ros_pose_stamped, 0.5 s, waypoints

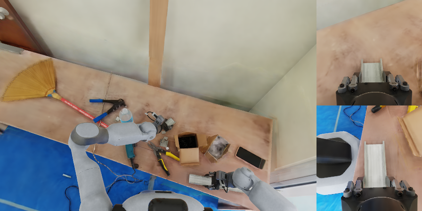R 206 -262 21, 6 42 -90, 99 -13 0, 50. L 574 -60 18, 48 -49 -73, -72 -70 0, 50. Camera 64 30 1242, 46 0 -89, 3 -100 2
right_pose: {position: {x: 0.2059, y: -0.2616, z: 0.0210}, orientation: {x: -0.734, y: -0.642, z: -0.166, w: 0.143}}
right_gripper: {position: 0.0501}
left_pose: {position: {x: 0.5744, y: -0.0596, z: 0.0182}, orientation: {x: 0.857, y: -0.362, z: 0.340, w: 0.141}}
left_gripper: {position: 0.0500}

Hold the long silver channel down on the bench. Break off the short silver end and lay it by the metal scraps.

right_pose: {position: {x: 0.2056, y: -0.2617, z: 0.0208}, orientation: {x: -0.734, y: -0.642, z: -0.167, w: 0.143}}
right_gripper: {position: 0.0075}
left_pose: {position: {x: 0.5749, y: -0.0604, z: 0.0119}, orientation: {x: 0.857, y: -0.362, z: 0.339, w: 0.139}}
left_gripper: {position: 0.0083}
